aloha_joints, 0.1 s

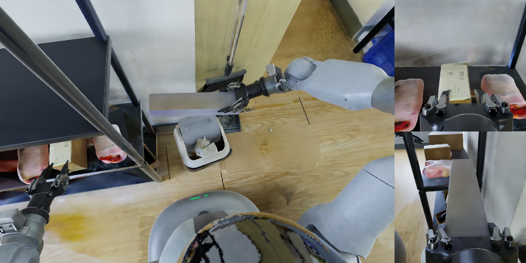R joints -104 -52 40 92 100 24 -52, 493 -114 540, 9 85 -51, 99 -11 -2, 67. L joints 153 -51 -120 -140 -89 27 1, 347 434 586, 86 -1 -51, -1 -100 0, 45. Camera 122 32 1252, 36 -7 -93, -19 -98 0
[2.668, -0.890, -2.097, -2.444, -1.555, 0.477, 0.023, 0.47, -1.821, -0.910, 0.704, 1.610, 1.748, 0.419, -0.911, 0.70]

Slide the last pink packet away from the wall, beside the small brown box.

[2.678, -0.913, -2.104, -2.438, -1.548, 0.467, 0.050, 0.46, -1.830, -0.913, 0.727, 1.609, 1.761, 0.431, -0.897, 0.28]
